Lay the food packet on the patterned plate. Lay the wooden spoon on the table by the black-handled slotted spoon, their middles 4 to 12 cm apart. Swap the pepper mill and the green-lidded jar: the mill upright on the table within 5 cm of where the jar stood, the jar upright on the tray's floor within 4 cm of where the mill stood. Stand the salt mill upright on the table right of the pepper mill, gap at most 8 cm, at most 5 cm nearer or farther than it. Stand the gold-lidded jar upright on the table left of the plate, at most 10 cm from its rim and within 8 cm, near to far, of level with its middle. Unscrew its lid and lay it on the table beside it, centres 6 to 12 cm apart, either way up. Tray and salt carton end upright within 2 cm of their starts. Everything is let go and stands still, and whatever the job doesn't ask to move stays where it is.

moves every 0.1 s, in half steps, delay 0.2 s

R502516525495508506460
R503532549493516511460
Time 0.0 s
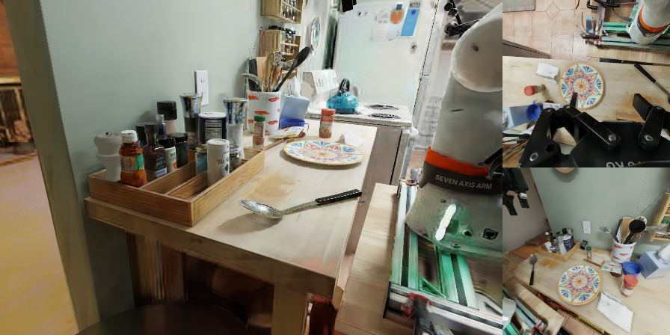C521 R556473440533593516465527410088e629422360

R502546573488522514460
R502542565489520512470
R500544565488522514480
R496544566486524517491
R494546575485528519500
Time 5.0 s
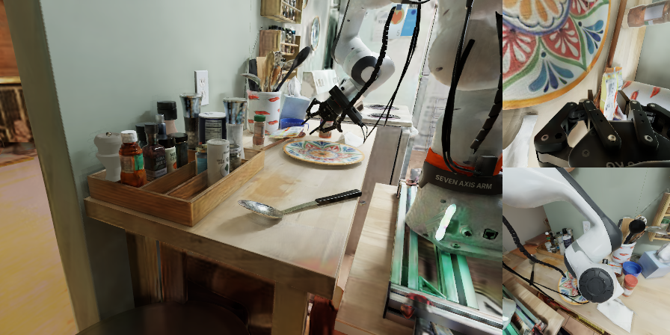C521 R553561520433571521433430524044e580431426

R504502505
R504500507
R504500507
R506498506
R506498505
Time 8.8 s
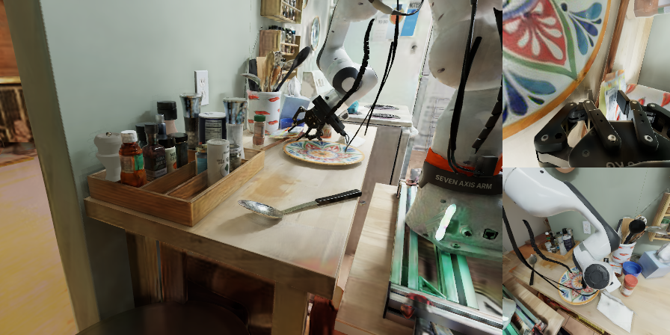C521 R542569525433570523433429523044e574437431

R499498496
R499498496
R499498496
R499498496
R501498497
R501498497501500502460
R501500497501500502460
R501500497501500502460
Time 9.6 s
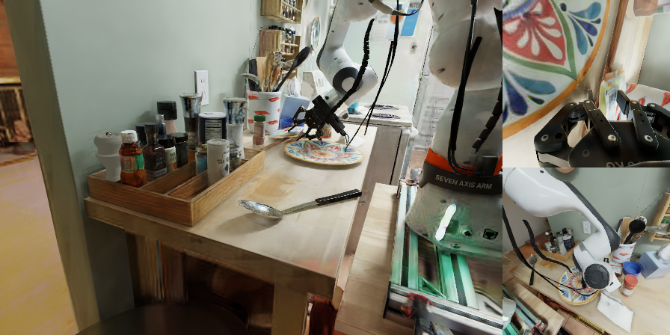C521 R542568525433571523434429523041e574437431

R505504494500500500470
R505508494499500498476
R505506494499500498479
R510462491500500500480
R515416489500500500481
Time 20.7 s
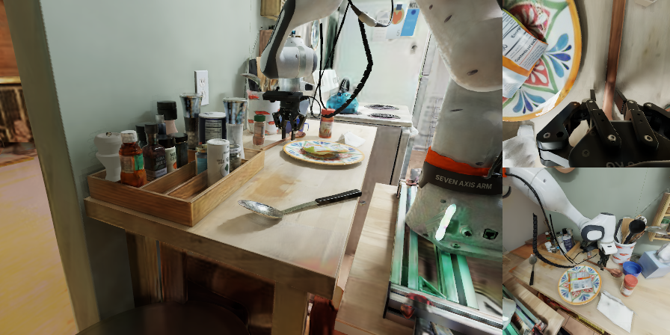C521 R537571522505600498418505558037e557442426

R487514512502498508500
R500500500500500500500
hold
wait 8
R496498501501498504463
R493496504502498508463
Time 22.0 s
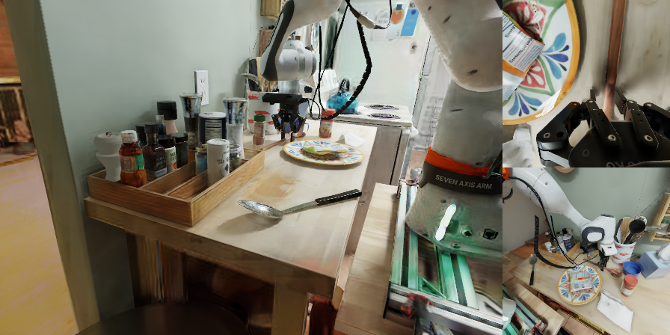C521 R537573522505600498418505558037e557443426

R493496504502498508467
R494498502502498508477
R494498502502498508484
R494498502502498508484
R498452494502498508484
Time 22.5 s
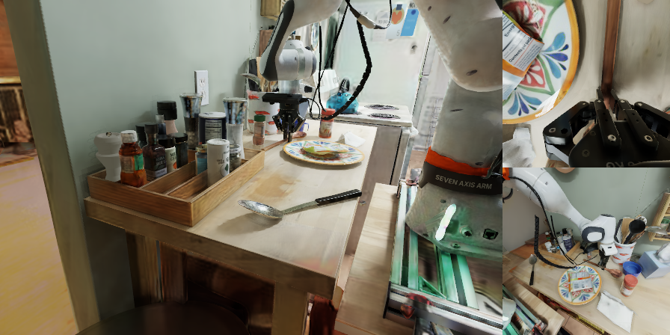C521 R537572522505600498418505558016e558441426

R502404487502498508490
R504394459502500508490
R508398424499504504490
R509420395497508503490
R507448376496512501490
R505468370496512501490
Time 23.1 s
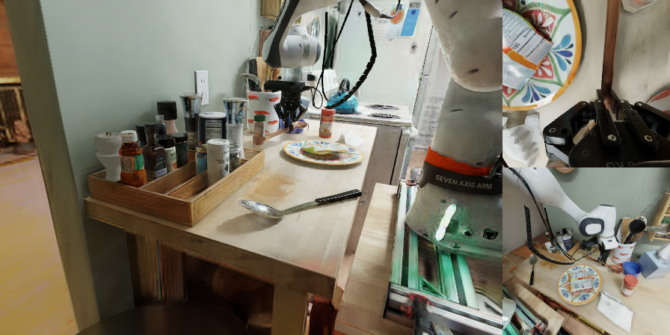C521 R537559519503600500419502558016e562435420

R505480370496512501490
R506484400499510503490
R505484404501510504490
R507484403503512503490
R506482393503512503490
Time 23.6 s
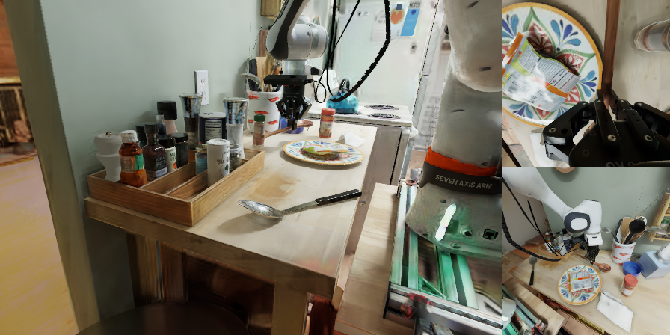C521 R537556501504600497423505563016e569426410

R503484411502510506490
R500482406502510506490
R503482403502510506490
R502482394501512504490
R499484410502510506490
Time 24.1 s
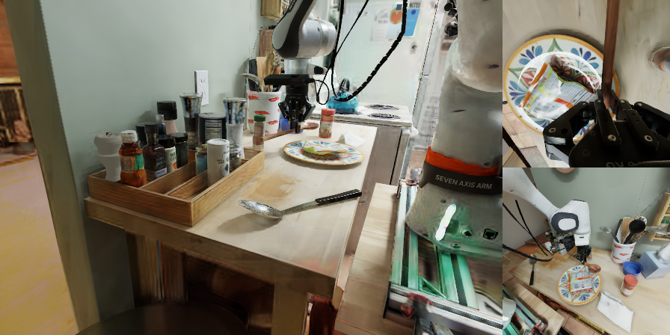C521 R538555486506600496427507568016e577420403

R498482406501510508490
R499482404501510508490
R500484393500512506490
R496484409502510506490
R493484406502510508490
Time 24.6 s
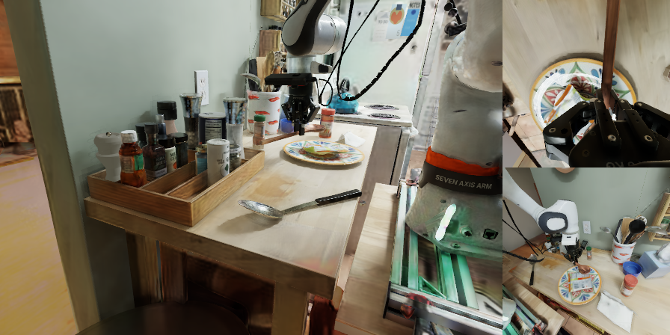C521 R539554471507600495432508572016e588417398

R494484401501510508490
R495484392500512506490
R497486411500508506490
R498486408500510506490
R501486405499510504490
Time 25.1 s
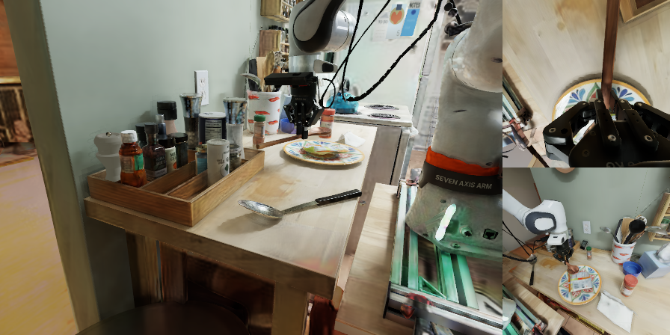C521 R538553456507600495436508576016e598415392

R502486394499512504490
R504486413499510504490
R503488411499510504490
R500490408499510503490
R497494398501512502490
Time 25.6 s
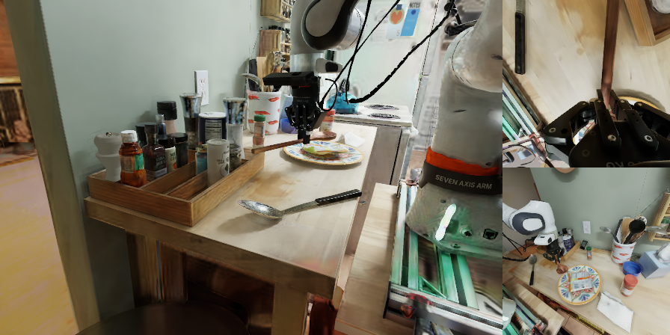C521 R537552441505600494440508580016e606414387

R499494416501510502490
R493498412499510503490
R488502407497512503490
R480506395497514503490
R481504412495512504490
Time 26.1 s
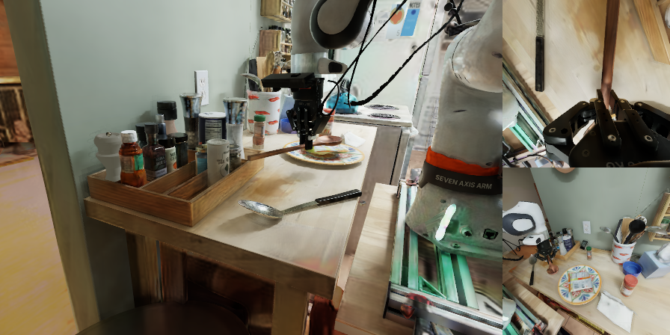C521 R536553428507600495445508583016e611415383

R479518414495510504490
R480532418495512506490
R478542417495512506490
R483538432497510505490
R488548456497508503490
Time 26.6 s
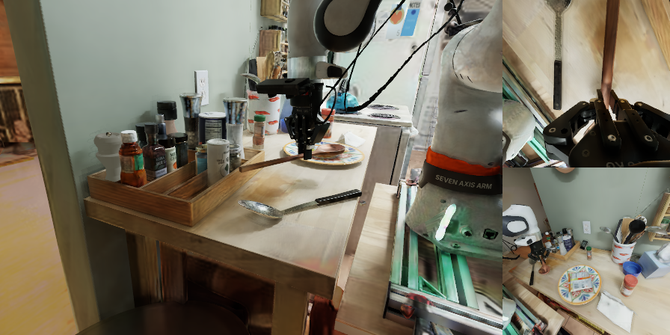C521 R532556414507600493450509586016e610415382

R492550473497506503490
R493554485497506503490
R494550487
R494546489
R494538489
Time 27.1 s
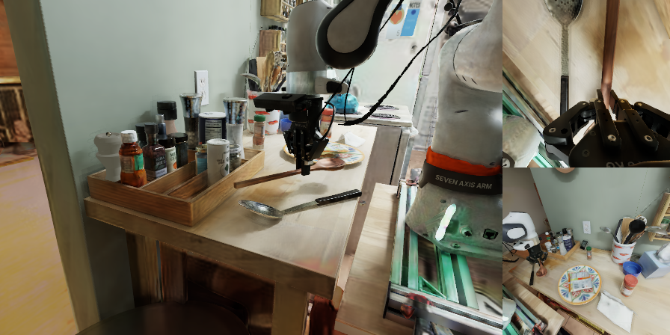C521 R531564409506600493452509587016e603414384

R495532491
R496528493
R496526493
R496524495
R496520495
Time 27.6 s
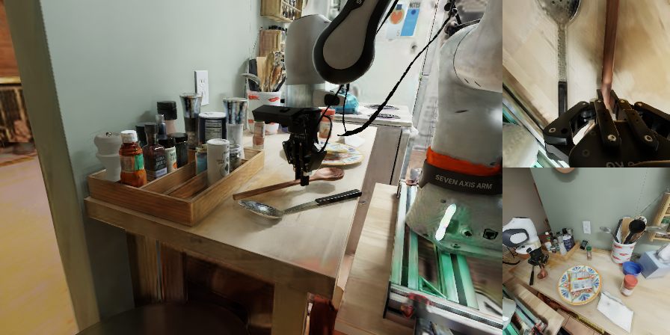C521 R531569408506600493453509588016e595414386

R497514497
R495508497
R495504497
R493502498
R495502497
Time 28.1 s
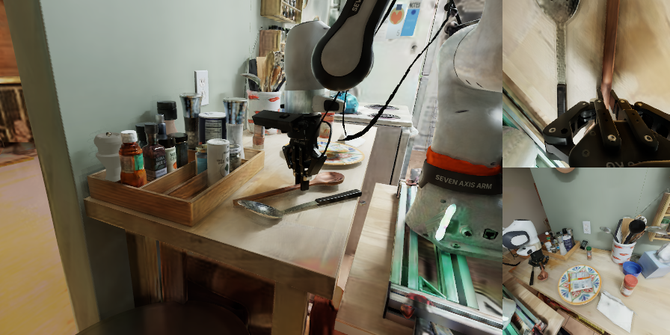C521 R531571408506600492453510588016e592414387

hold
hold
hold
hold
hold
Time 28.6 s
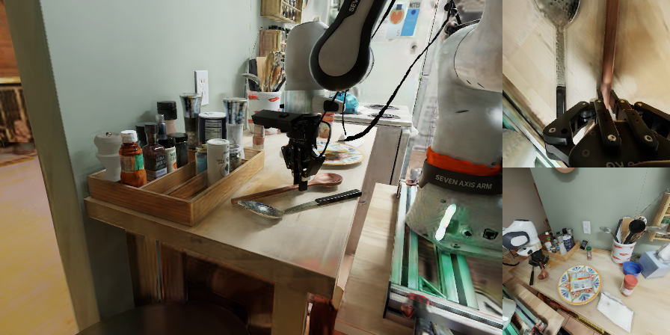C521 R530571407505600492452510587016e591414387

hold
R502498499500500500540
R502498499500500500540
R502498499500500500540
R502498499500500500540
R502454499500500500540
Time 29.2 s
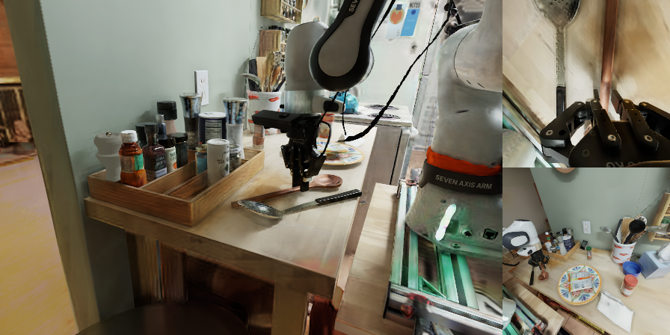C521 R530571407505600492452510587037e593414387

R500412500500500500540
R499372503501484502532
R495342510503470503522
R494332514506460505513
R498332520508452506500
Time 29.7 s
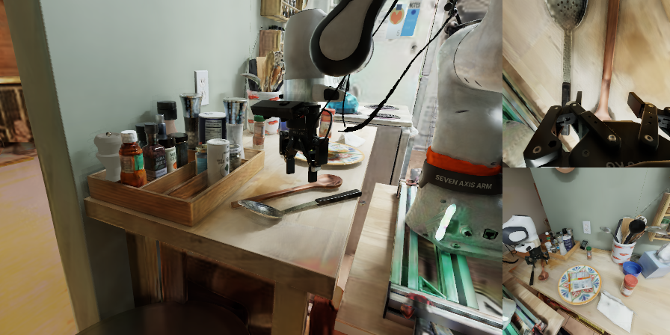C521 R529561406506599490447511584085e604415384

R494344527508450506500
R490356535509448503500
R477376545509448501500
R463392556510448499500
R449418564508452498500
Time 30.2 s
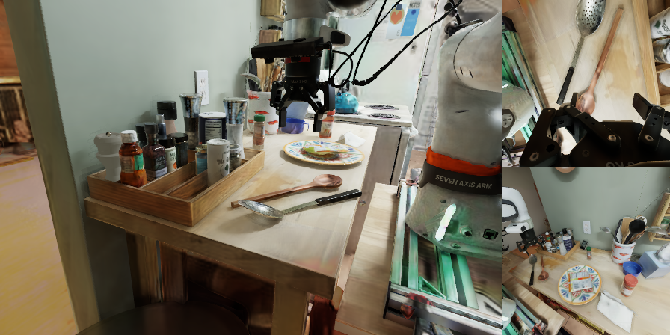C521 R525534409502600493423506564088e626418379

R441438571507454496500
R448460567506462494500
R443476571508464491500
R436484575508466491500
R432486576508466491500
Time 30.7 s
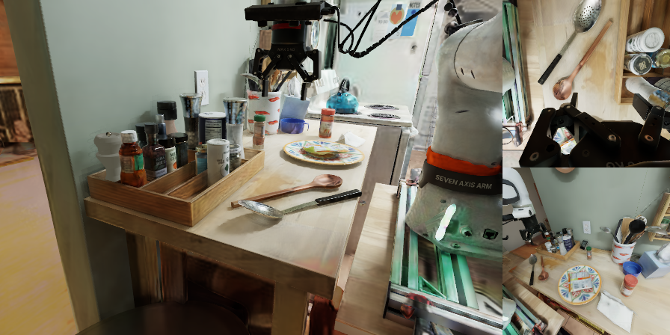C521 R516522417499600495409501540088e623418382

R425486582508466493500
R422486584508466493500
R424488579509466495500
R440492561509476495500
R445494553507480496500
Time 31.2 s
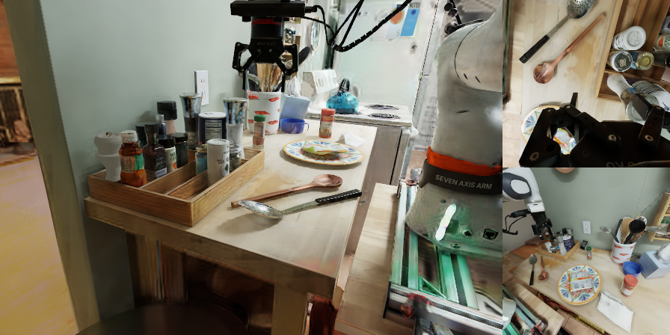C521 R504520428499600497402500520088e610415386

R451494545505482496500
R455492544505484496500
R458492539503486497500
R462492533503488497500
R467494527501490497500
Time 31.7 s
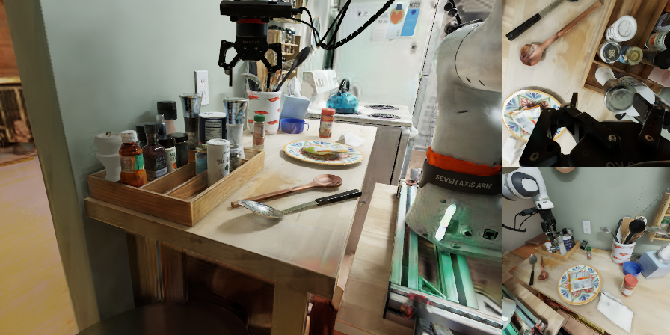C521 R497519435500600499400500508088e601414388

R470494524501492497500
R474494523501494497500
R474494523501494497500
R477494520501494497500
R480496517
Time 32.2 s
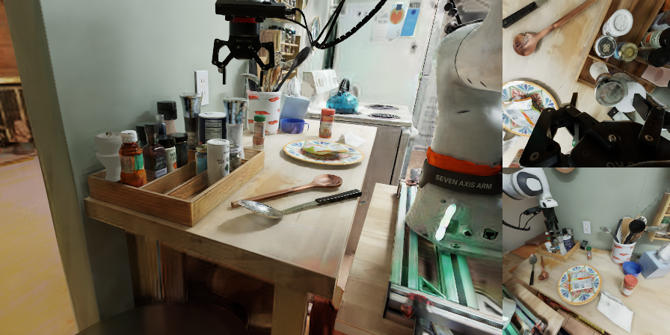C521 R494518438500600500400500502088e597414389

R485498511
R488498510
R490498507
R490496507
R492496507
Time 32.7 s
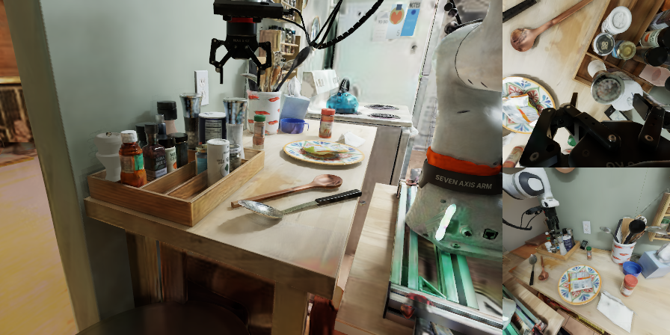C521 R492518439500600500400500499088e595414389

R495498504
hold
hold
R504498499
R504498499
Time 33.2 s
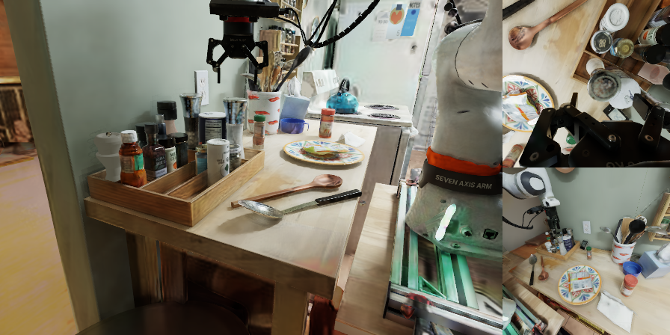C521 R491518440501600501400501500088e593415389

R504498499
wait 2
R498518494
R495534491
R493546490
R493542492
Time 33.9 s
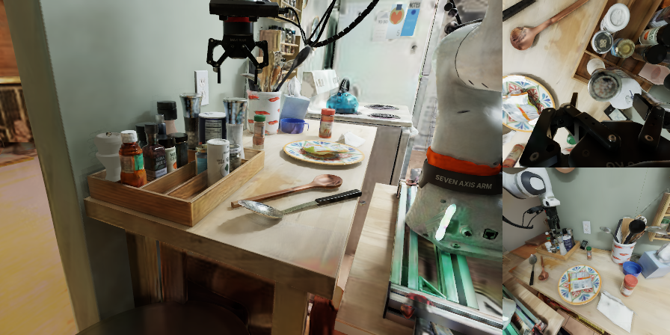C521 R491518440501600500400501500088e592415389

R492542496
R495538497
R496536499
R497534499
R497532499
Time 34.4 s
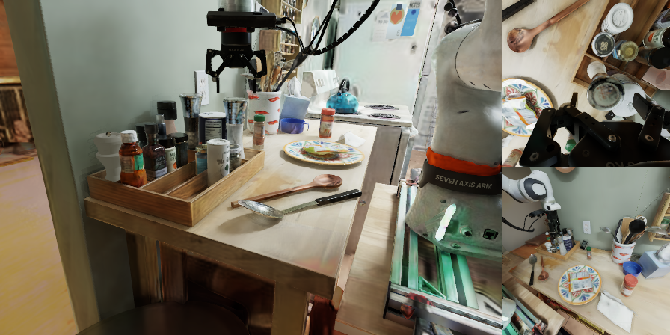C521 R490524439503600500400503500088e589415390

R497530499
R498530501
R498526501
R498520501
R498516501
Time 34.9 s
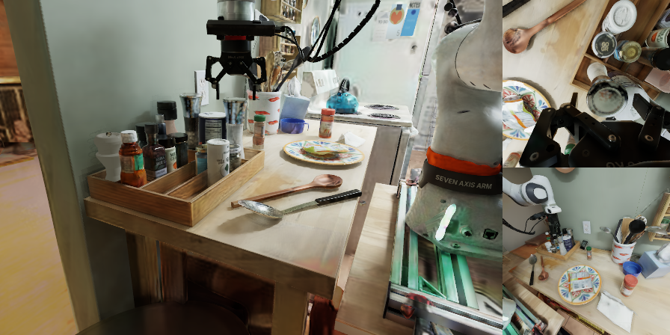C521 R490528439503600500400503500088e587415390

R498512501
R498510501
R500510500
R500506500
hold
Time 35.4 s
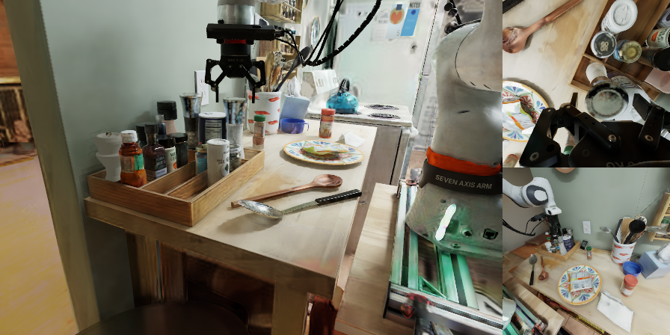C521 R490530439501600500400501500088e587415390

hold
hold
hold
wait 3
R499498498500500500460
R502500499500500500460
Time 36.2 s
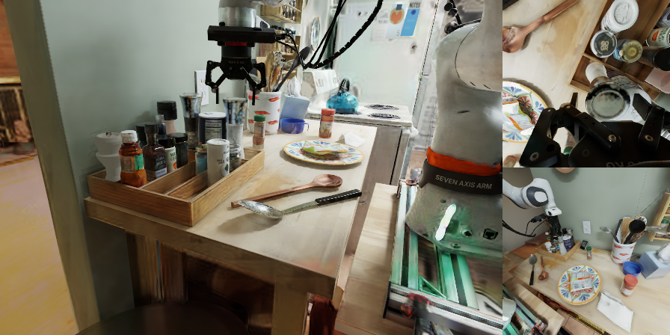C521 R490530439501600501400501500088e587415390

R502500499500500500460
R502500499500500500460
R502500499500500500460
R502500499500500500460
R508464499500500500460
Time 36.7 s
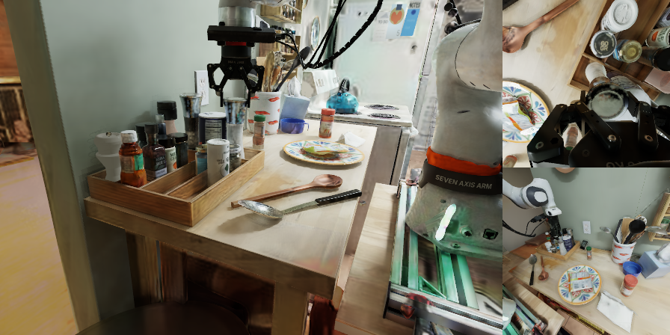C521 R490530439501600501400501500065e587415390

R516426499
R522390497
R527362498
R528348502
R528346504
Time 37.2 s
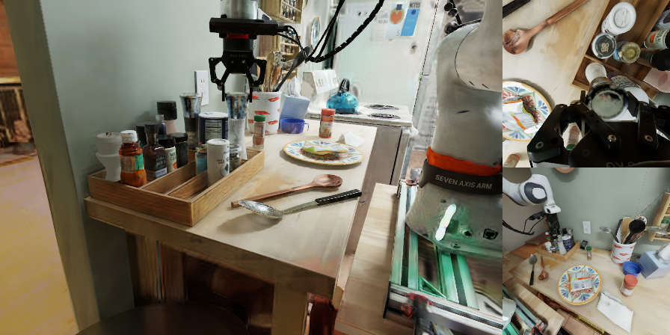C521 R491522438500600499400500500065e592415389

R544392528
R560438550505496496490
R573480571506494494490
R561496560506494494490
R563504560505494494490
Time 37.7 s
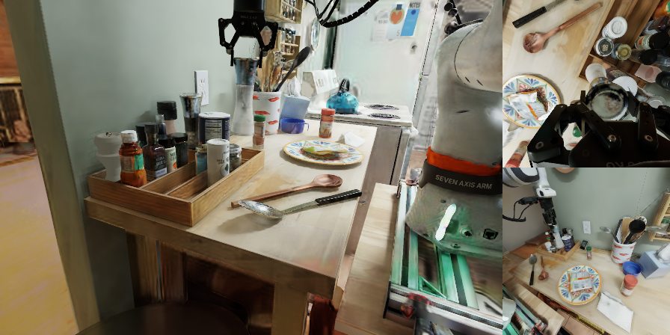C521 R498505441499600498400499498065e603414387

R565504559505494496490
R572504568506492498490
R557498555506494498490
R559498559506492500490
R558498564506492500490
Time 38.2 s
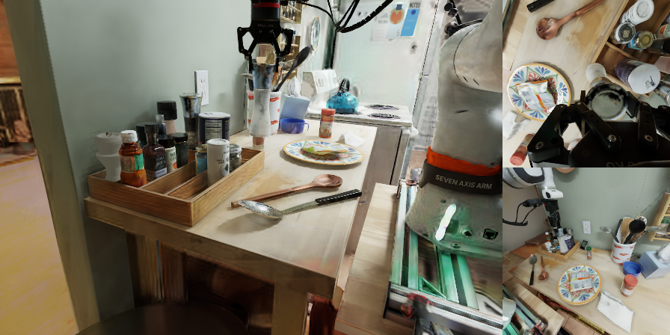C521 R510509451501600497400501495065e605414388

R563502572507490502490
R551500562506494500490
R546500567506492500490
R542502573508492499490
R544504587508490499490
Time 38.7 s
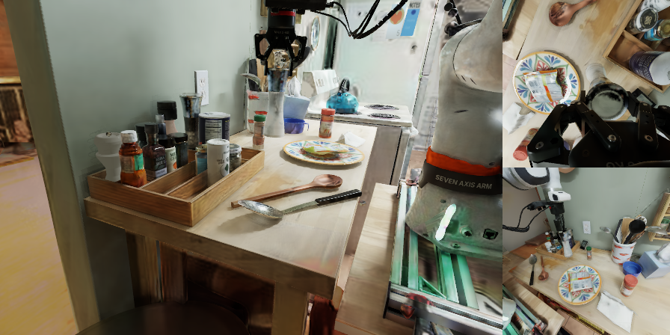C521 R519511461501600497400500491065e608415388

R536504575508492498490
R529508585508492498490
R521508594507492496490
R518510610507492496490
R511504593507494496490
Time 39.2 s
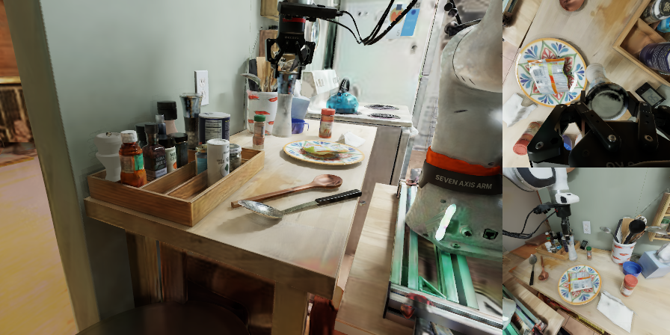C521 R526514471499600498401498486065e607415390

R502504598505494496490
R492504601503494497490
R487504613503494497490
R489500598505496496490
R487502605505494494490
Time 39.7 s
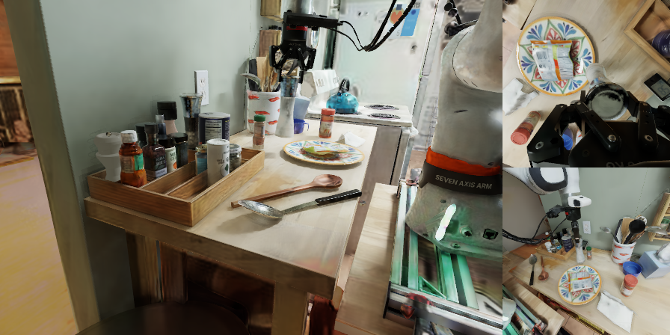C521 R529517485498600498402498482065e598415394

R486504607505494494490
R483504619505492494490
R488502600505494494490
R486502603505494494490
R485504605504494492490
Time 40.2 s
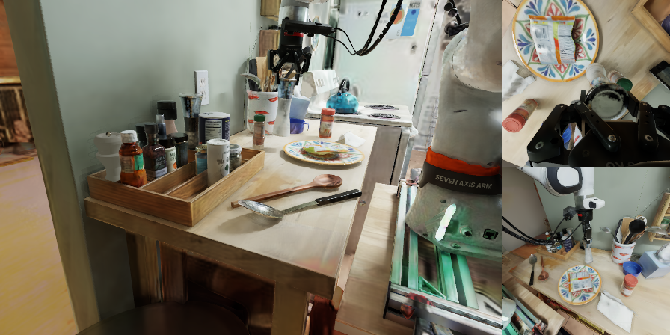C521 R529520500498600499402498478065e585418400

R486502609505492494490
R488498594502494493490
R489514566502496493490
R487524540500498494490
R486528523500498494490
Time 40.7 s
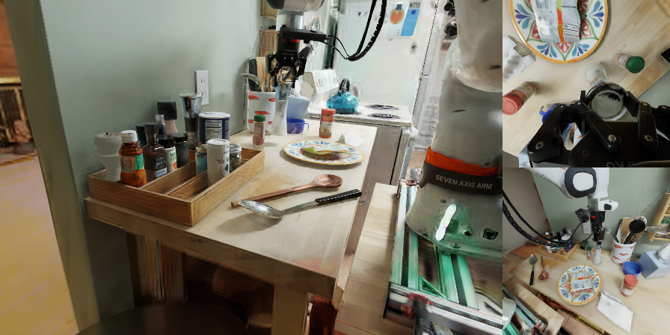C521 R528524514498600500403499475065e573423407

R487526519
R488518521
R488512523
R490508522
R492506521
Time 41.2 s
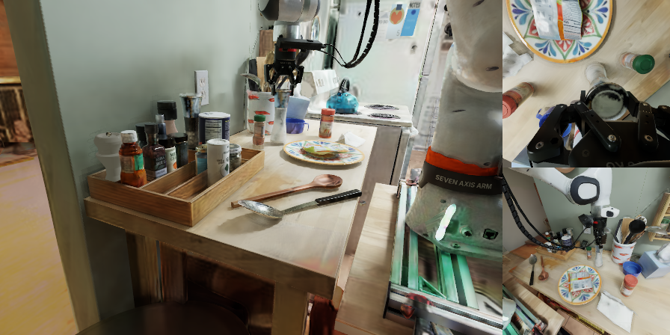C521 R528531515501600499403500475065e568426410

R491506519
R491508518
R493508517
R493508517
R492508515
R492508515
R492508515
R492508515
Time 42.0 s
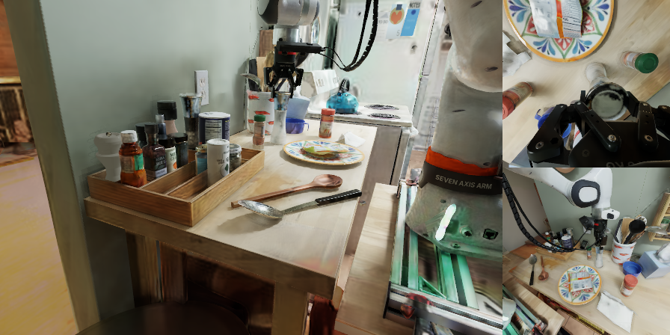C521 R528532515500600499403500475065e567426410

R493508513
R494508508
R495508506
R499508503
R498508501
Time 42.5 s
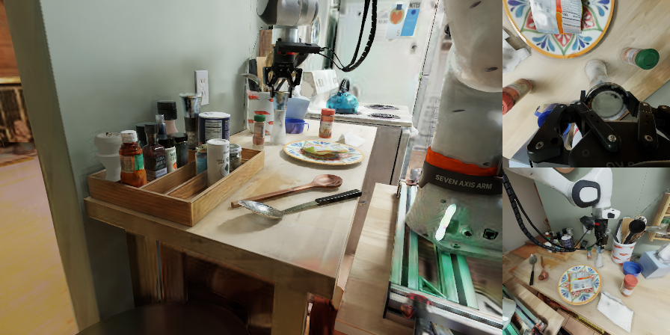C521 R527532517500600501403501474065e567427411

R500510500
R500510500
R500510500
R499510498
R499510498
R499510498
R499510498
R499508498497500499516
R499506498497500499516
R501506497497500499516
R501504497499500498509
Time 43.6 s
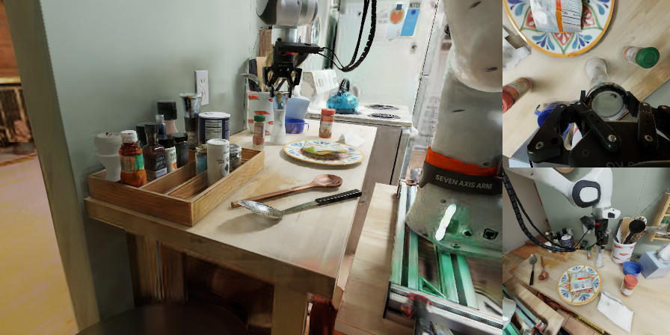C521 R526532517500600501403501474072e566427411

R502468499
R504436499
R503406497
R510386491
R504402459499502498500
